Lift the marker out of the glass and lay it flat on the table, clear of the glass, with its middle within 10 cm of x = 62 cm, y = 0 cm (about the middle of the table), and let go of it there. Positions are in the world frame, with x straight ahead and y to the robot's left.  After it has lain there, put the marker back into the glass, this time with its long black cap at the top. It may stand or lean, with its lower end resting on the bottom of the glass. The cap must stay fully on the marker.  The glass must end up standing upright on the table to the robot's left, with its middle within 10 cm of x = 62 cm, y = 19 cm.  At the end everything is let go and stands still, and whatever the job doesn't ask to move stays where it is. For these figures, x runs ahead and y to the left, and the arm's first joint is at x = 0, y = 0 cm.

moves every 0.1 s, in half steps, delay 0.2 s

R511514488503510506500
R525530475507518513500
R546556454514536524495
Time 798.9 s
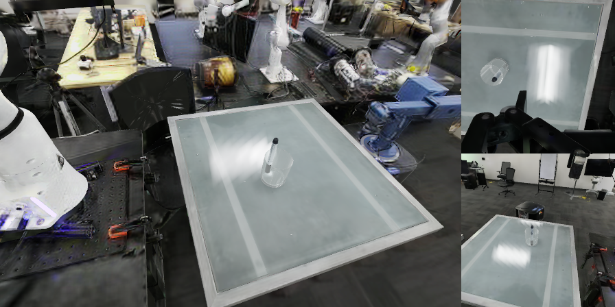C545 R492532401511599495465509593088e390462332

R562576438520548534495
R573590430524558539493
R578596429525562541500
R582596433526564540494
R584592439526564540500
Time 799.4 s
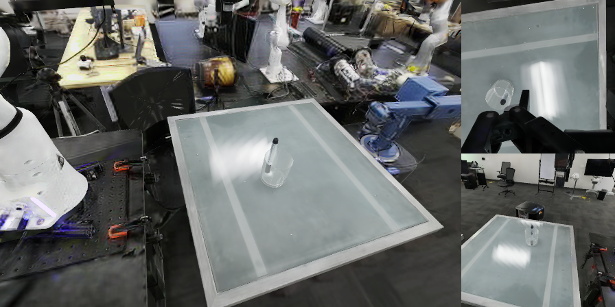C545 R502545388492600504491495599080e400462334

R586588440524564539493
R587588441523564540500
R588586439523564540494
R587586438524562543500
R585584437525562546494
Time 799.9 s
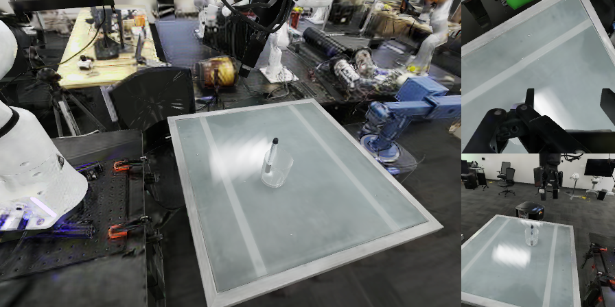C545 R515561375476594524528483595073e418464335

R583582436525562546500
R585588437525560546494
R585592437525560546500
R579596448525560546494
R572600457527560547500
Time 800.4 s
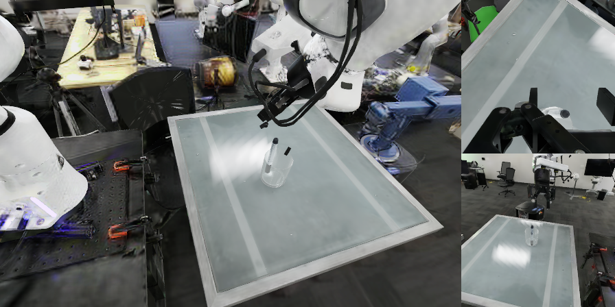C545 R531581360469580550569483571063e444474331

R556596476528558545500
R543592489526558544500
R529572502523548538500
R515552510519538531500
R509522512513524521500
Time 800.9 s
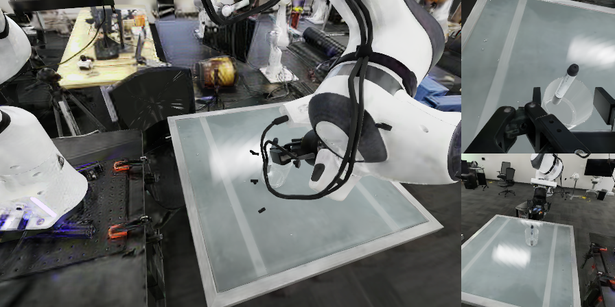C545 R540601353474564572592494539060e461488325

R507498513508514514500
R506484510504508509500
R504478509505506507500
R502480508505504507500
R500482509505504507500
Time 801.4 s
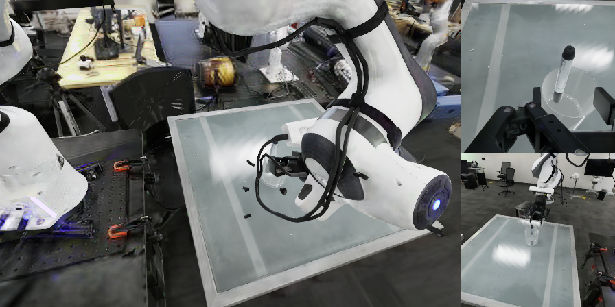C545 R542606353476560576595499531060e465493324

R499488506504504505500
R498492504
R497496501
hold
hold
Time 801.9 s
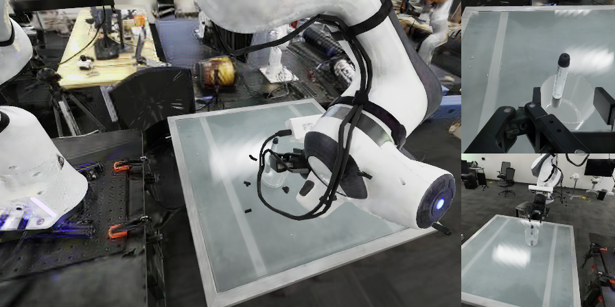C545 R542604355476558578596501529060e465493323

hold
hold
hold
R498514517
R497526530
R493536546498500499492
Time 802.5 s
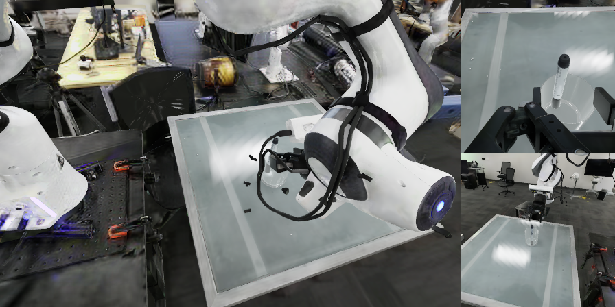C545 R542604355476557578596501529060e465493323

R491546557496500498492
R491546557495500497487
R491540554496500495494
R496530537494500494495
R500524516494500494500
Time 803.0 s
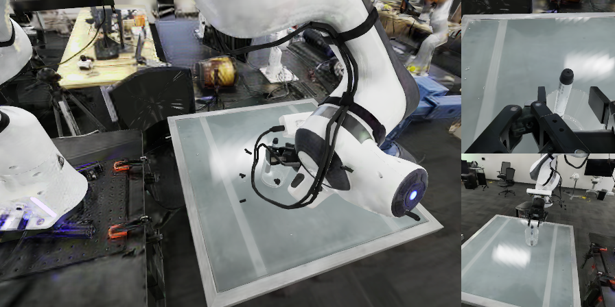C545 R539607365474555579595502530046e465494325

R504518502494502494500
R505516496494502494500
R505516496494502494500
R505516496494502494500
R504512497496500495500
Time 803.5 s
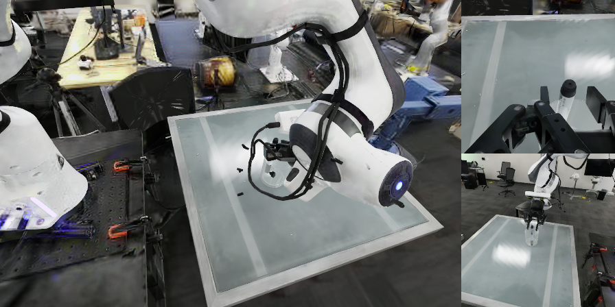C545 R539609367474556579596502529046e466494327

R500508500
hold
hold
hold
hold
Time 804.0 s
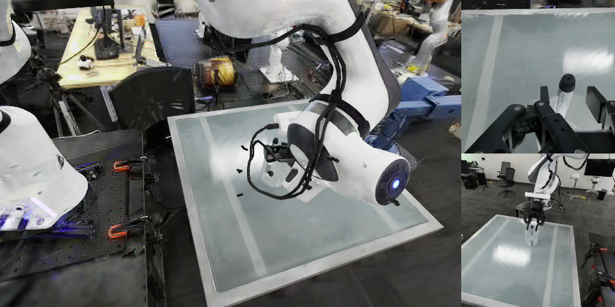C545 R539611367476557578596501529046e466494327

hold
hold
hold
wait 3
R499498502500500500460
R500498500500500500460
